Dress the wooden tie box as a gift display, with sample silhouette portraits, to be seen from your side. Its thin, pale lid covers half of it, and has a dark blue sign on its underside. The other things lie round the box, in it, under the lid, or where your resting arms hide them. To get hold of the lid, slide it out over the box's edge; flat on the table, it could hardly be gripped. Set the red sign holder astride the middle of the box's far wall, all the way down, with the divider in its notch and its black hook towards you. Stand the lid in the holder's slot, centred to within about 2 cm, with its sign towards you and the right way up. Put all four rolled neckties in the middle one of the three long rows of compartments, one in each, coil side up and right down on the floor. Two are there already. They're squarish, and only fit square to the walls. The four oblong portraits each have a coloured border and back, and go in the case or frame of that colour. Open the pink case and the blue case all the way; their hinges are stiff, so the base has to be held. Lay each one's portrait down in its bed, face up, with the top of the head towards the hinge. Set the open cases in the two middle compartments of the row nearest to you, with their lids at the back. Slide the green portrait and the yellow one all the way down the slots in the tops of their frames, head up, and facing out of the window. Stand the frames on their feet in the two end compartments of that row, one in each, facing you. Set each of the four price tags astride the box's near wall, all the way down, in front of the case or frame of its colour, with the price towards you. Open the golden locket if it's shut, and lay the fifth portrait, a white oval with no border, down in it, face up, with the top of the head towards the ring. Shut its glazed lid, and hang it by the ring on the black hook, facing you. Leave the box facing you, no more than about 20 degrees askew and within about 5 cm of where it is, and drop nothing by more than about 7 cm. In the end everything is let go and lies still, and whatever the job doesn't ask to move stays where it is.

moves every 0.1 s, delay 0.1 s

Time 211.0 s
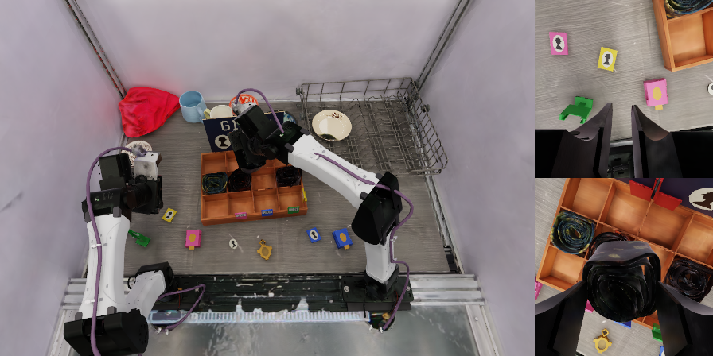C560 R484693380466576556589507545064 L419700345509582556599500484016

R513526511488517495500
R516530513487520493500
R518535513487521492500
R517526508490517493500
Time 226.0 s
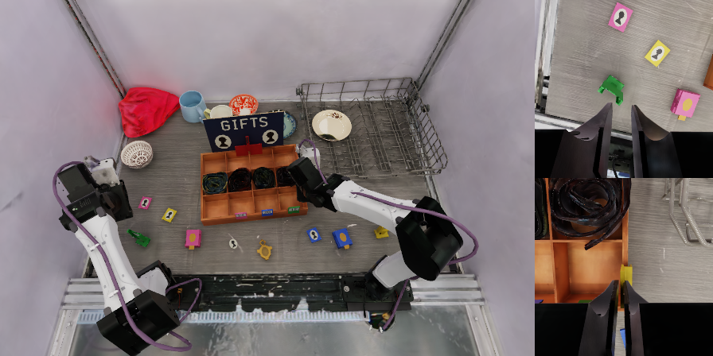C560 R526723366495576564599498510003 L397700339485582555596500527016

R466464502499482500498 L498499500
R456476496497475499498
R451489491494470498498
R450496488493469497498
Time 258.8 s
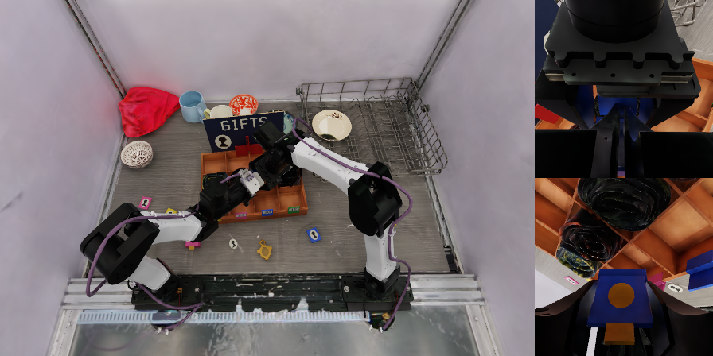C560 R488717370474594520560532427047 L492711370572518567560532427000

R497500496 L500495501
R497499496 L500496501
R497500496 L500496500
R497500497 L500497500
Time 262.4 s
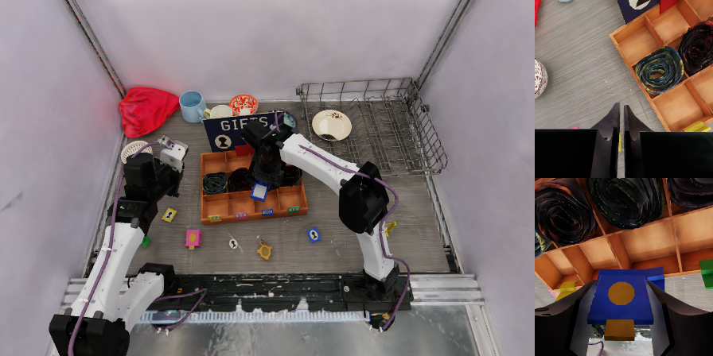C560 R492716367488597521596516477047 L433694365522553582591518463000

R507505498503473486490 L468530444463483496500
R504505499502479489490 L480531449468487496500
R502511499501484491490 L487530450470489495500
R499515500501488493490 L492529452472491495500
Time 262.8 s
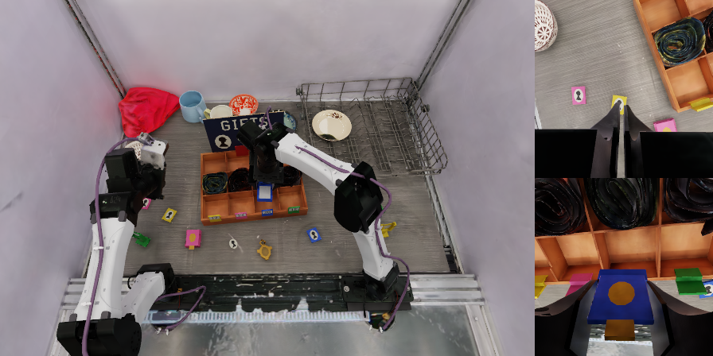C560 R495716366495598521600506499047 L422693358511566574596511476000

R498518500501490494490 L491525454474490495500
R497517500501492496490 L493523460477492495500
R496519500500494497490 L498525465479495495500
R495521501500496498490 L502526470481497496500
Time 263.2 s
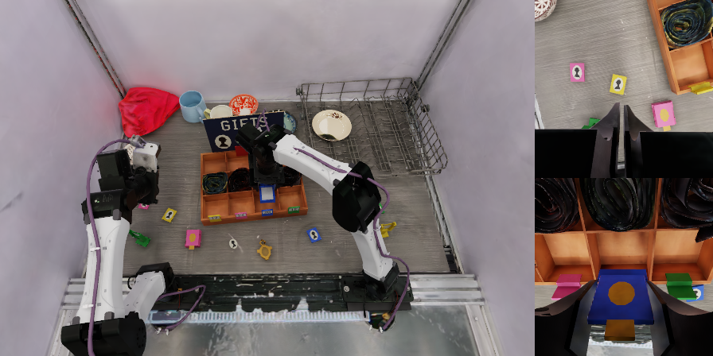C560 R496718366497598522600501507047 L418693352506573568598508482000

R494520501500497499490 L505526474483498496500
R494521501 L506524476485499496500
R494521501 L505523477486499496500
R493521501 L505523477486499496500
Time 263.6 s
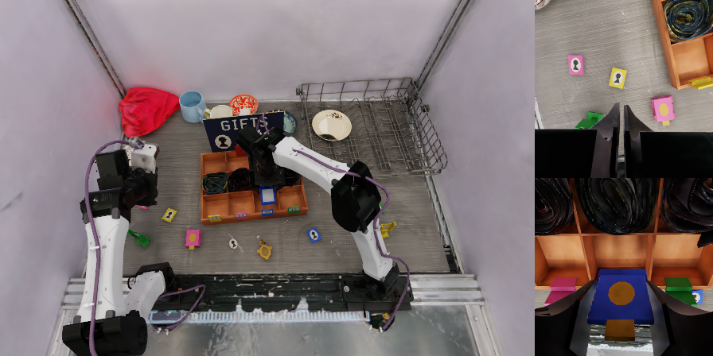C560 R496721366498598521600501508047 L418694351506575566598506484000

R493519502 L505522478486499497500
R493516501 L505520481488499497500
R493514501 L504516484490499498500
R494512501 L502512488493499499500
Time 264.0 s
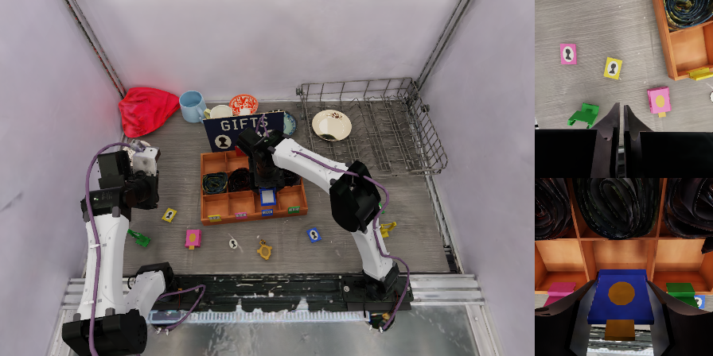C560 R496723366497598522600501509047 L419697348507580560599503484000

R495512500 L501508493496500499500
R495512500 L500504497
R496511499
R497507499 L500499502
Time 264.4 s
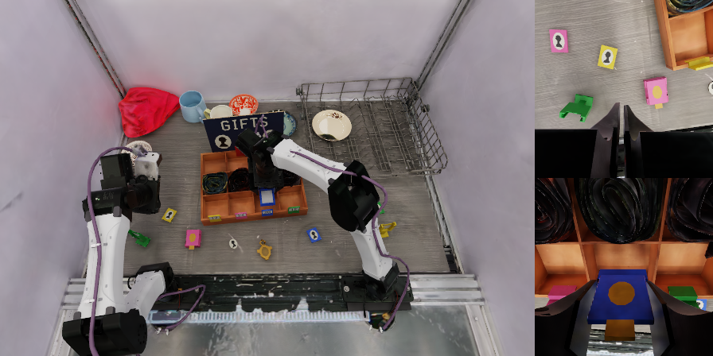C560 R495725367498598521600501509047 L419700345508583555599501485000

R498502499 L500498502
L500498502
R500498501 L500498502
L500498502
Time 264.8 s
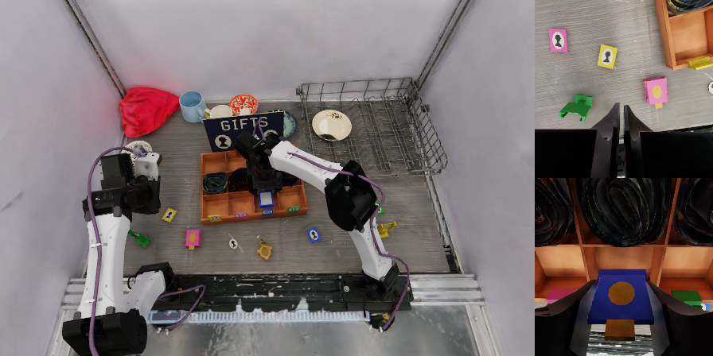C560 R494727366498598521599500510047 L419700345508583555599501485000

L500498502
L500498502
L501498502
L500498502
L500498502
L500498502
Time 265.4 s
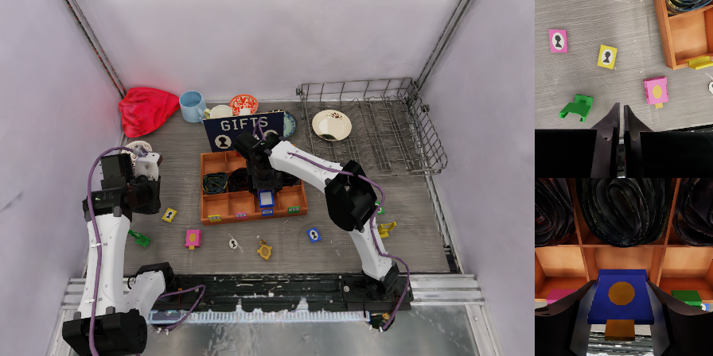C560 R495727366498598521599500510047 L419700345508583555599501484000

L500498502
L500498502
R500503501502500500490 L500499502
R500507501504501499490 L500499501
R500510500504501500490
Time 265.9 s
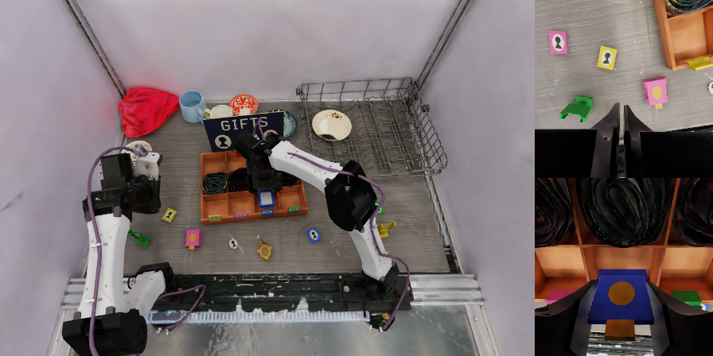C560 R495727366498598522599500510047 L419700345508583556599501484000

R499510500503501500490
R497508501
R495506503503501502490
R496511502
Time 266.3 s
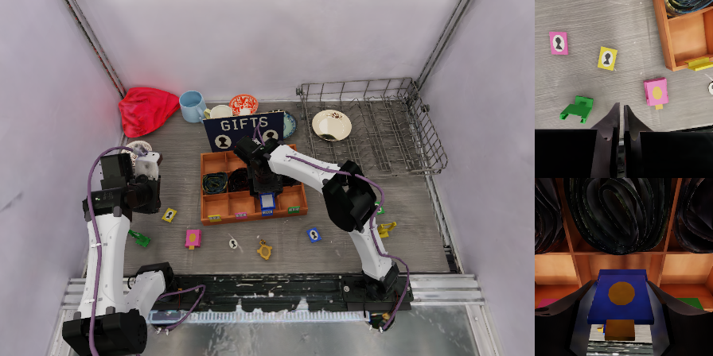C560 R495731366500597523599498510047 L419700345508583556599501484000

R497515500
R497517500
R497517500
R496515501
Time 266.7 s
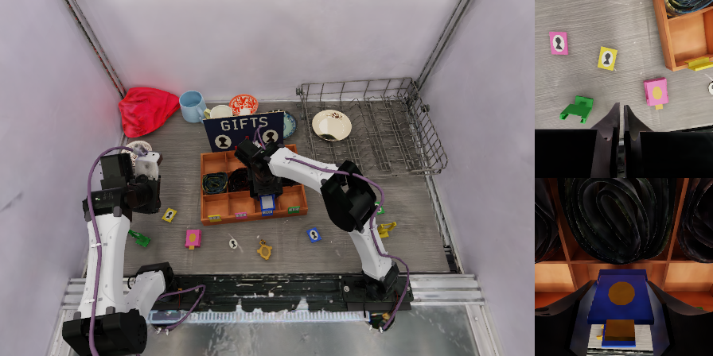C560 R495734366499597524599498510047 L419700345508583556599501484000

R497513500
R497513500
R498515499
R499517499
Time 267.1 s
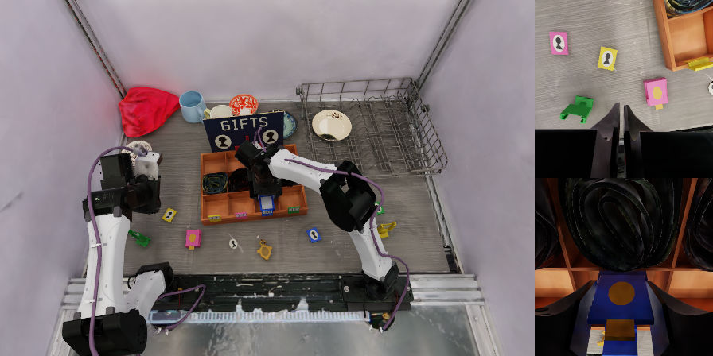C560 R495736367498597525599499510047 L419700345508582556599501484000

R499518498
R499515498
R499512498
R499509499
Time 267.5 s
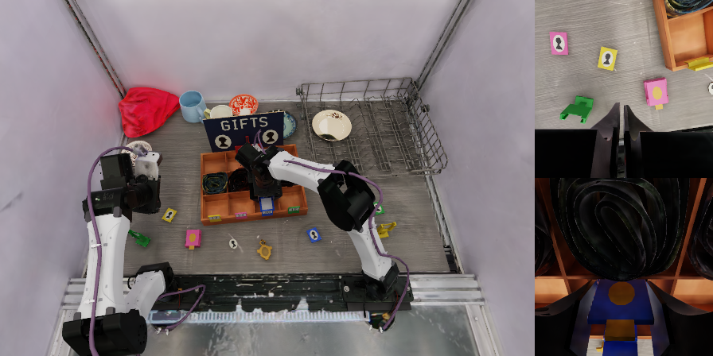C560 R495739367498597525599499510047 L419699345508582556599501484000

R499508498
R500508498
R500508498
R500507498
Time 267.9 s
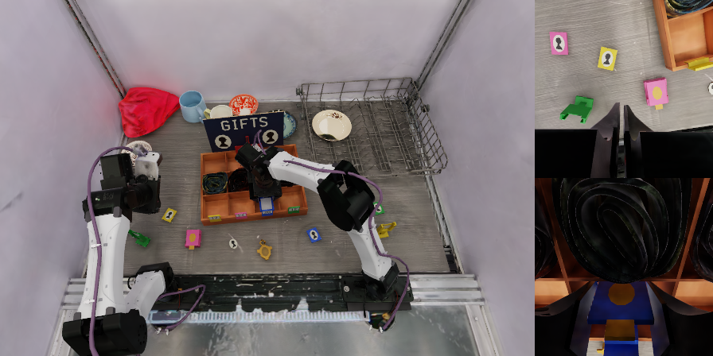C560 R494739367498597525599499510047 L419699345508582556599501484000

R500506498
R500502499
hold
hold
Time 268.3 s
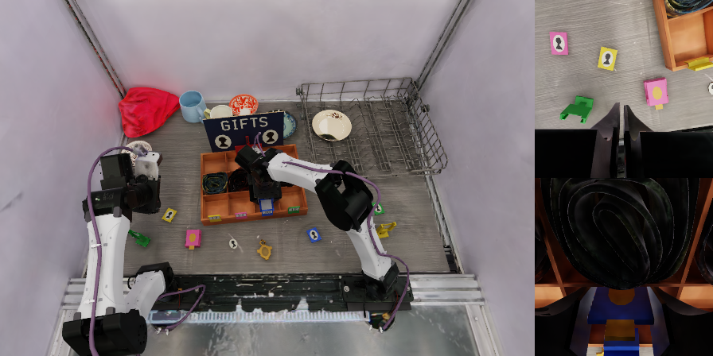C560 R495741366499597525599499510047 L419699345508582556599501484000

hold
R500499500500500501514
R500499500500500500505
R500499500500500500505
hold
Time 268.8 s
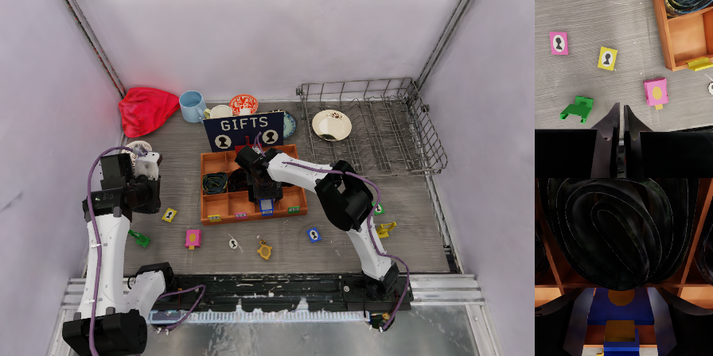C560 R495741366499597525600499509053 L419699345508582556599501484000

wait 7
R499493501
R499487501
R499476501
R498466502
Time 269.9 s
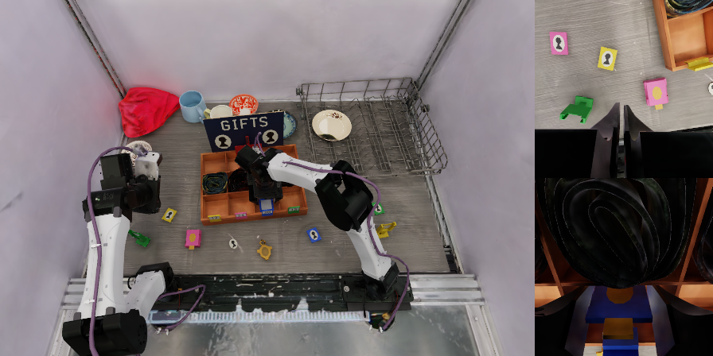C560 R495740366500597524600498509052 L419699345508582556599501484000

R499454501
R501446498
R517444488502496502500
R533445478504494502500
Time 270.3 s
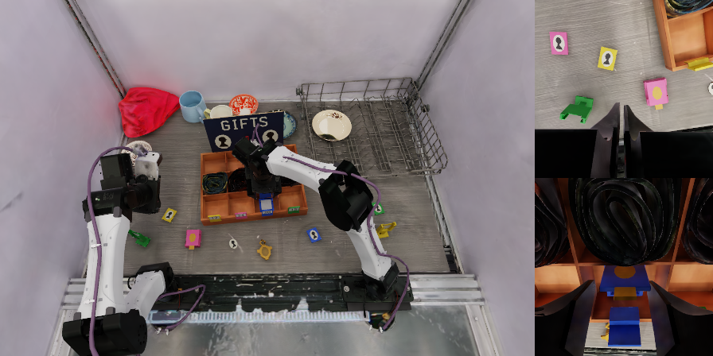C560 R494732367500597524600498509052 L419699345508582556599501484000

R544456470505492503510
R545469469506491502510
R541484474506490502508
R525494487505492502500
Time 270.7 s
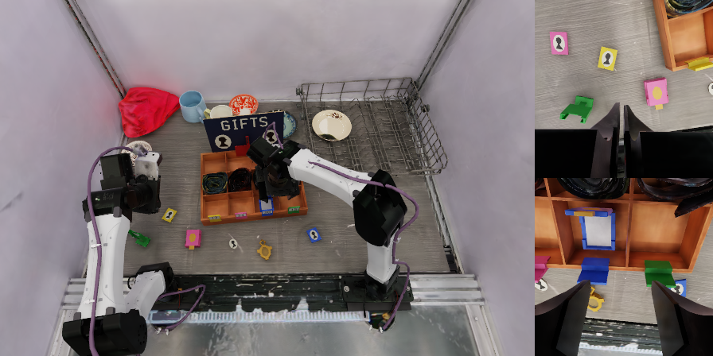C560 R506719357497596527599499516061 L419699345508582556599501484000

R524499489506493502505
R523500489507493503505
R532503482507492503500
R524498488507494504500
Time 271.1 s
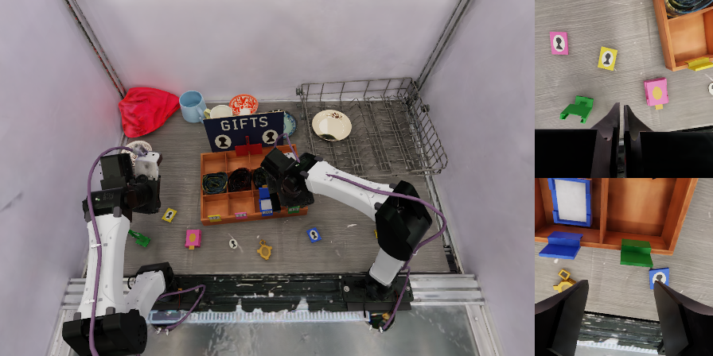C560 R515720349495596528597498523065 L419699345508582556599501484000

R522500490508493505500
R522505490508493504500
R529512485507493503500
R521507491506495502500
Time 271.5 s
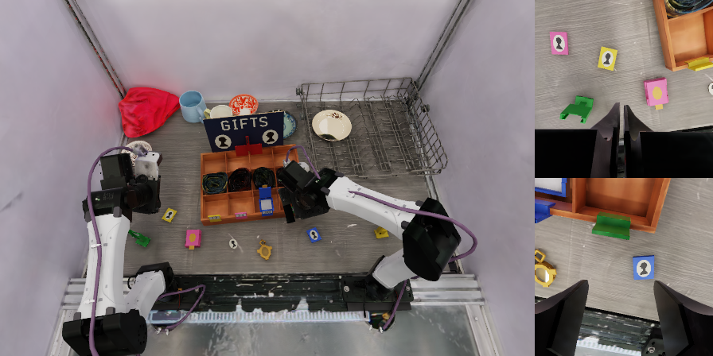C560 R524722342492594532596499529066 L419699345508582556599501484000

R515507496507495503500
R510509499506496503500
R513514496505496502500
R512511497505497502500
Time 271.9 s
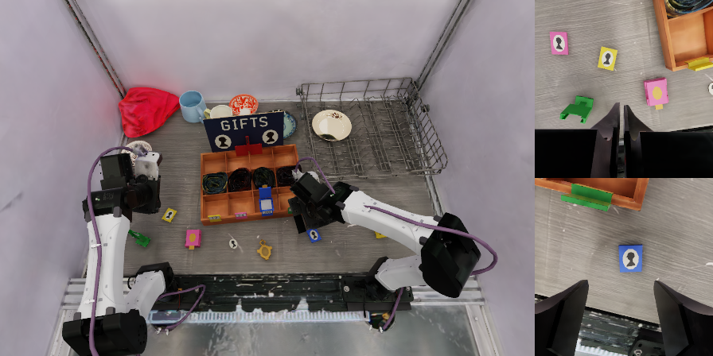C560 R530725338489593535595499533066 L419699345508582556599501484000

R505509502505498503500
R501509505505498503500
R499509506504499502500
R499509506503499502500
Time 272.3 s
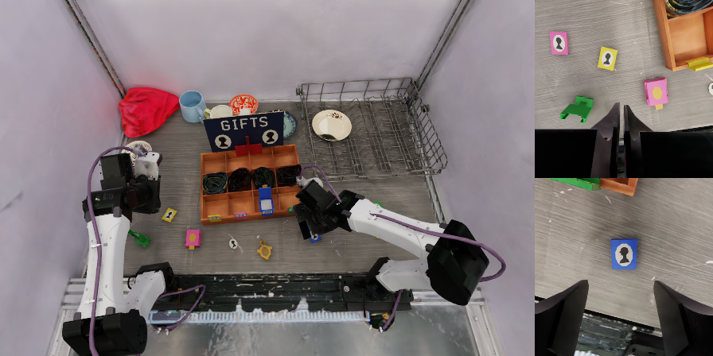C560 R533729336488593536594498535066 L419699345508582556599501484000

R499509506503500502500
R500510506503499502500
R500510505
R500506505
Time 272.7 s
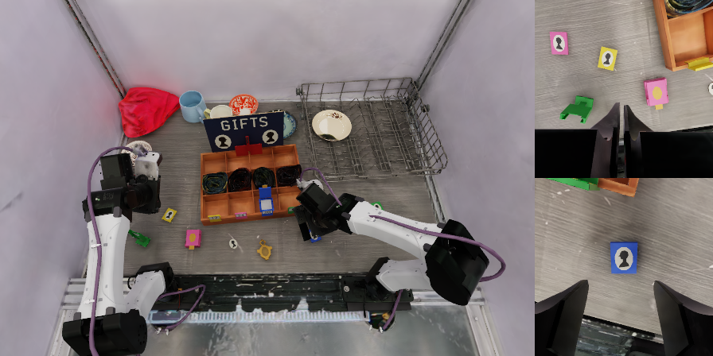C560 R533731336488592537594498535066 L419699345508582556599501484000

R499503506
R499502506
R499502505
R500502504
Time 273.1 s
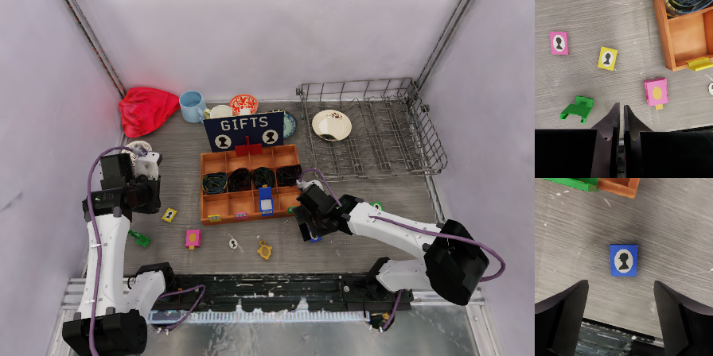C560 R533732336487592538593499536066 L419699345508582556599501484000

R500502503
R500502502
hold
hold
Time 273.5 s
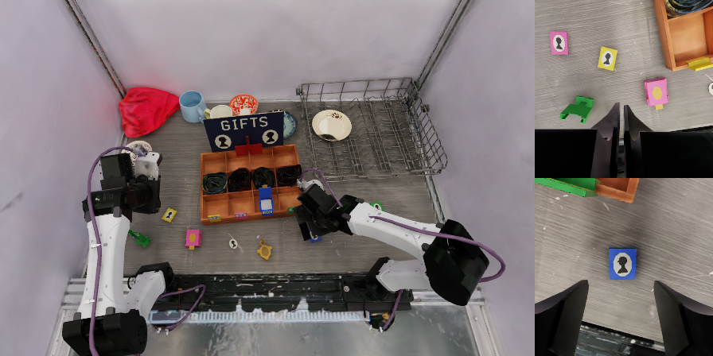C560 R533732337486591539593499536066 L419699345508582556599501484000

hold
hold
hold
R500510500499501500485
